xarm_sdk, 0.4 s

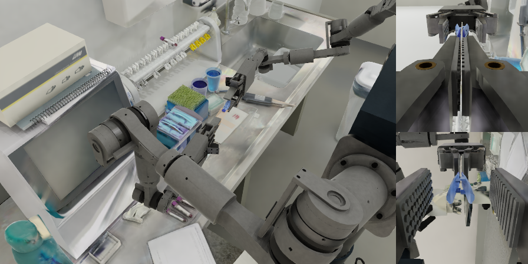R 417 -87 205, -14 99 0, 0 0 -100, 41. L 398 14 206, 16 -99 0, 1 1 -100, 1. Camera 15 649 961, 39 -55 -73, -82 -58 0
right.set_servo_cartesian([416.9, -87.1, 205.3, -90.1, 0.1, 7.9])
right.set_gripper_position(437)
left.set_servo_cartesian([398.2, 13.5, 206.2, -90.2, 0.4, -170.8])
left.set_gripper_position(8)

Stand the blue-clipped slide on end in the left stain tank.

right.set_servo_cartesian([411.4, -86.5, 205.0, -90.1, -0.1, -4.4])
right.set_gripper_position(440)
left.set_servo_cartesian([398.4, 13.4, 206.2, -90.2, 36.0, -170.9])
left.set_gripper_position(0)
